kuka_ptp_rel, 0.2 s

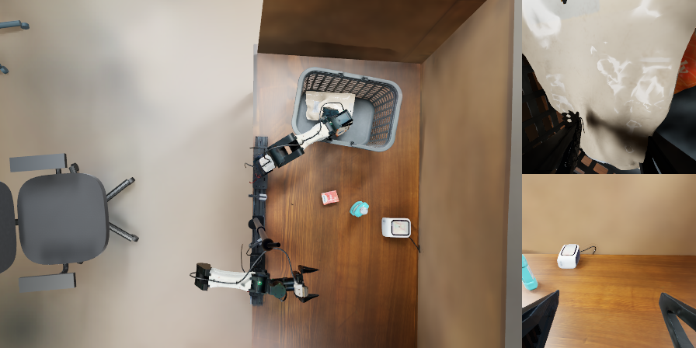R joints -5 2 0 -1 -9 1, 248 -247 185, 100 7 -6, 7 -100 -3, 104. L joints 32 102 65 -33 -19 45, 302 505 86, 12 45 -89, -14 -88 -46, 55. Camera -56 186 2009, 3 2 -100, 100 3 3

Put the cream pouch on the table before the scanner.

L: PTP_REL {A1 0.41, A2 -0.70, A3 0.18, A4 0.12, A5 0.57, A6 0.77}
L: GRIP(46.8)
